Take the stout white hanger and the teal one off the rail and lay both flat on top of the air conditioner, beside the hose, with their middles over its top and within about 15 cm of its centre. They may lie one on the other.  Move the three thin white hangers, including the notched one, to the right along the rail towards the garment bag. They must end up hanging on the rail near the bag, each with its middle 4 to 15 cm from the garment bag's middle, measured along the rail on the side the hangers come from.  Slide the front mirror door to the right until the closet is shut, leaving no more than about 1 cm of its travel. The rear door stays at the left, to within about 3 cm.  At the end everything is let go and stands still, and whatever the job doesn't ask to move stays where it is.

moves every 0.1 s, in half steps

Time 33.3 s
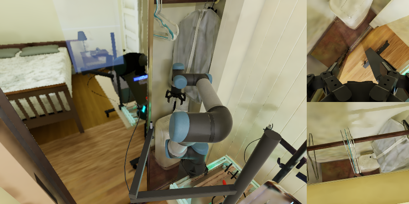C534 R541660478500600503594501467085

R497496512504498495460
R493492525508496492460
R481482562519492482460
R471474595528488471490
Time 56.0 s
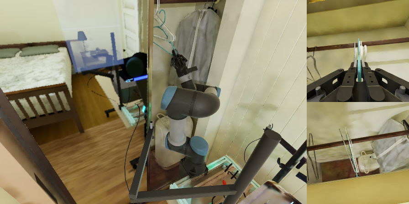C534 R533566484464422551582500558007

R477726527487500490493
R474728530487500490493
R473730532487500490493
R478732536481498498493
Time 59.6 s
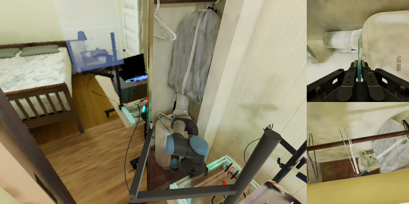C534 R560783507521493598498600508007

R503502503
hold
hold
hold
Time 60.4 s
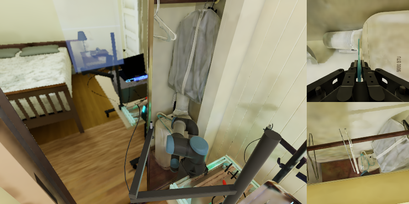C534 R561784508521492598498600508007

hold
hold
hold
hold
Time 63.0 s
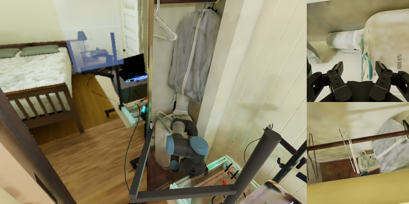C534 R559784504521487597495599514068

R471504422537500521500
R474504430533500519500
R480504441528500517500
R487504459519500511500
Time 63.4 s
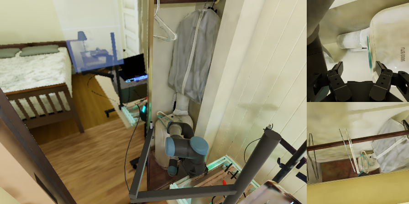C534 R556784496522476594488595527068

R492504474512500507500
R495504487507500503500
R499504493
R499504497
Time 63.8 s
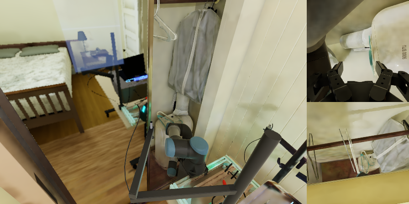C534 R555784494523472593486594531068

hold
hold
R496488498
R495472498500498500500
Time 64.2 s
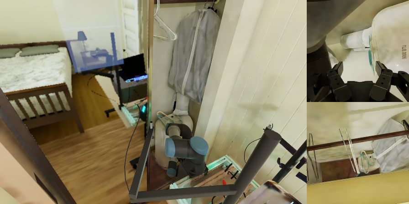C534 R555784493523472593486594532068

R486430498500494500500
R479392497500492500500
R472340505505490493460
R468300512512490488460
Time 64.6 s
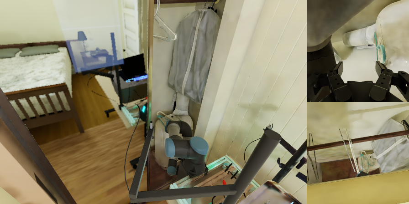C534 R553773493520472594485594532068

R467268520520492480460
R468248528527492475490
R470236528532494472463
R470230528533494469477
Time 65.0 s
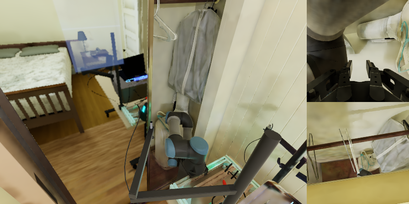C534 R549745496514461591492591540029

R472228525536496468492
R472226523536498468494
R475226517536500468500
R475224511537502466500
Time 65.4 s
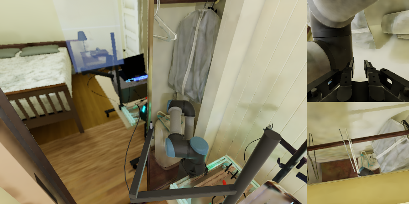C534 R546713500507447584503585553022

R477224503537504466500
R477224497539504465500
R478226490540506463500
R479226484541508461500
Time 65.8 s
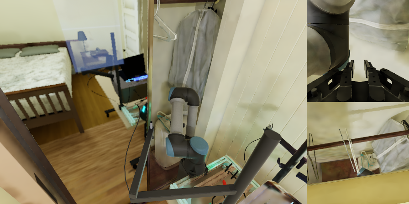C534 R544680500500433574515574566022

R480226476542512459500
R481228470541514457500
R480228461543518453500
R481230454541520451500
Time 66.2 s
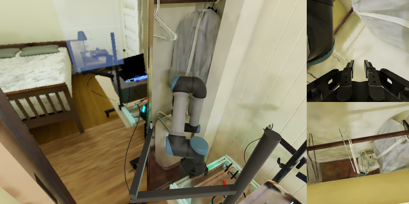C534 R541648498491422562530557576022

R480232447540524448500
R480232441541526446500
R480234436538530444500
R482236433536532444500
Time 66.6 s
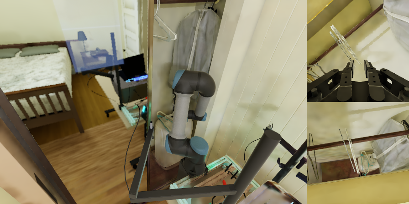C534 R539616492479416550548535580022

R481238428533538445500
R481240424530540448500
R482246427524540451500
R481252428518538455500
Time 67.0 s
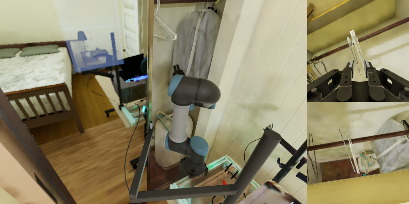C534 R538585485467416543566513574022

R484262443509532460500
R487272455502524466500
R490284469493516471500
R492292479488510477500
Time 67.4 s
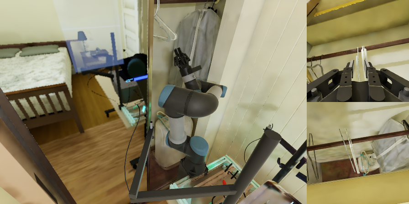C534 R537557480460420546574501567022

R488320493483506479500
R483344504480504480500
R468390523476502476500
R457428538470502474500
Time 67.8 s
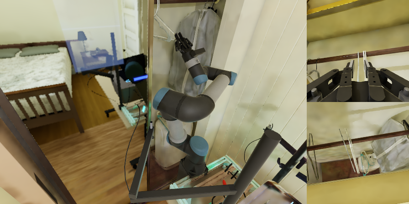C534 R535538480455428552575500566022

R446462553465500469500
R438486562463500466500
R444498558467500470500
R449504552470500474500
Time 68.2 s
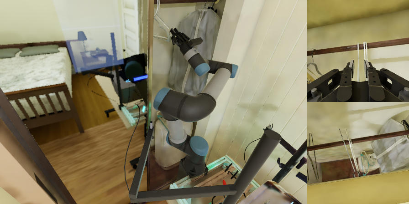C534 R529534487447442562576500565022

R463504534479500482500
R475504522488500488500
R486504511494500493500
R491502505
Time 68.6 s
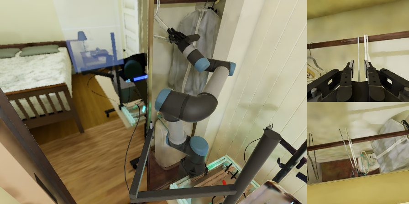C534 R526535491444450566576500565022

R495502502
hold
hold
hold
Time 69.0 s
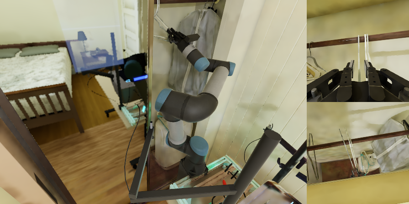C534 R525535491443450566576500565022

hold
hold
R499508502
R496516505
R491526509
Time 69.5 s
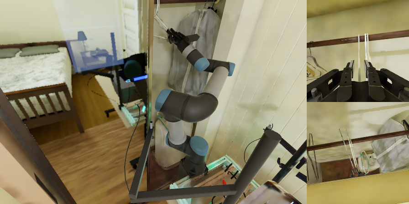C534 R525536491443450566576499565022

R489534515
R488538517
R488538517
R492528514
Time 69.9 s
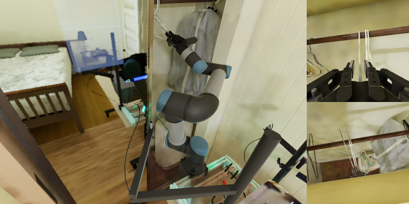C534 R523540493443450565576499565022

R495520511
R499512508499500502478
R500508504499500502478
R503504503499500502478
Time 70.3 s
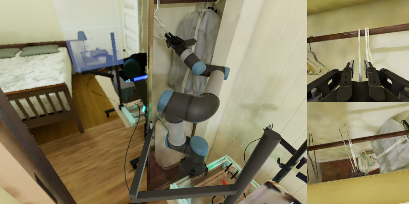C534 R522541493443450565576499565018

R503502503
R503502503500500500487
R502500501500500500493
R502500501500500500493
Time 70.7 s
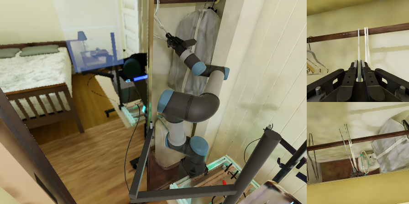C534 R523542494443450566576500565007

R500500500500500500493
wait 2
R505498502
R511498505
R527496514500502500493
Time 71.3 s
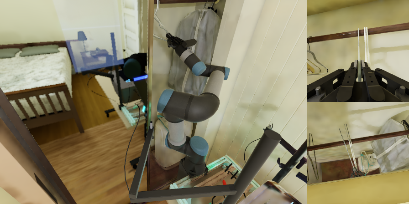C534 R523542494443450566576500565007

R543492521500504500493
R564490533500508500493
R580490542500510500493
R595490548501514498493
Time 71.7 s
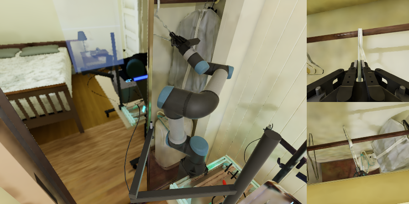C534 R530541498445450567577500563007

R604492552501516498493
R609494555501520498493
R613494556500524500493
R612494558500528500493
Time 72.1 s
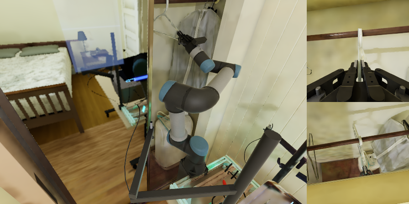C534 R543540504450450571582500557007

R614494559500532500493
R611494560500534500493
R609494561500536500493
R603494559500538500493
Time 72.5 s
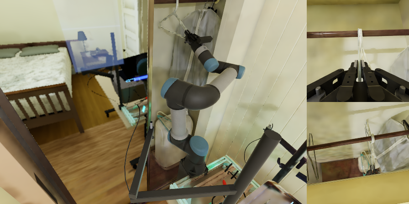C534 R556540512461451577589500545007

R599494559501540498493
R592496558500540500493
R588498558500540500493
R580500557500538500493
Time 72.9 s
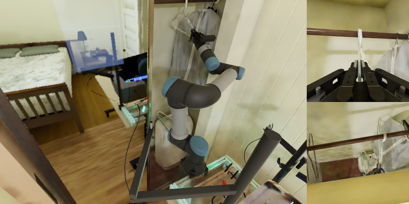C534 R567539518474450583595500530007

R572504554498536499493
R557504545498530499493
R544504535498524499493
R527504523500516500493
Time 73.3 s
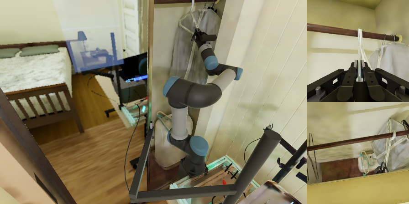C534 R575539524485451586598500518007

R516504514500510500493
R508502508
R504502506
hold
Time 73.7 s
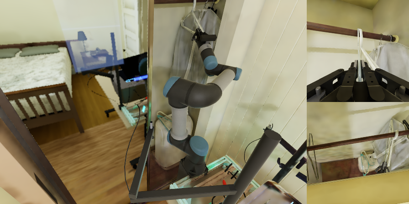C534 R576540525487451586599500514007

hold
hold
hold
hold
hold
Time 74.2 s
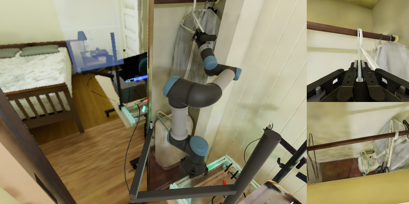C534 R576540526488451586599500514007

R499500497500500500514
R499500497500500500511
R499500497500500500511
R499500497500500500511
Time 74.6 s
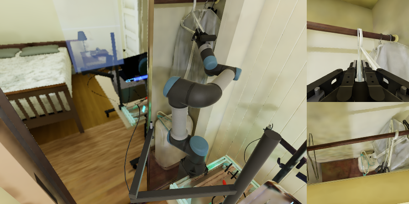C534 R576540526488451586599500514015

R499500497500500500507
hold
hold
hold
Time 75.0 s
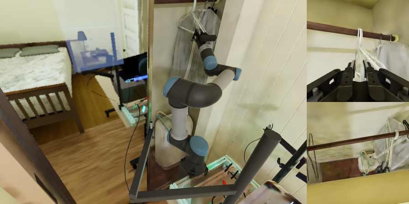C534 R576540525488451586599500514018

hold
R501488492
R502480486
R505466474
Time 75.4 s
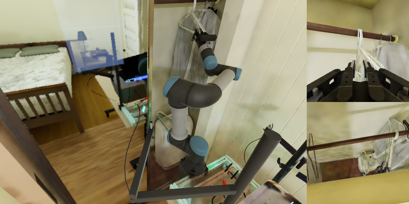C534 R576539525488451586599500514018

R506456461
R509468436
R513484412
R509528406495504498524
